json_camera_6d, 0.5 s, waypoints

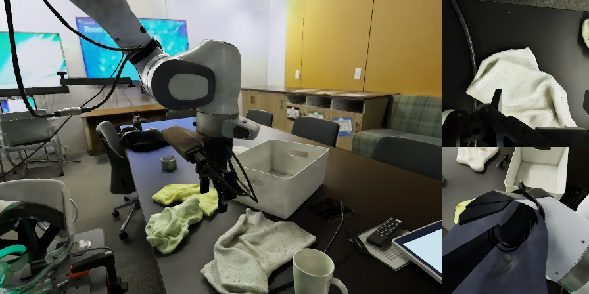R -19 130 581, -7 94 32, -48 -31 82, 89. Camera 505, -5 -95 -29
{"arm": {"position": [-0.019, 0.130, 0.581], "rotation": [-0.876, 0.099, -0.472, -0.478, -0.313, 0.821], "gripper": 0.089}}

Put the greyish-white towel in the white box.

{"arm": {"position": [0.100, 0.230, 0.710], "rotation": [-0.732, 0.225, -0.643, -0.680, -0.185, 0.709], "gripper": 0.089}}
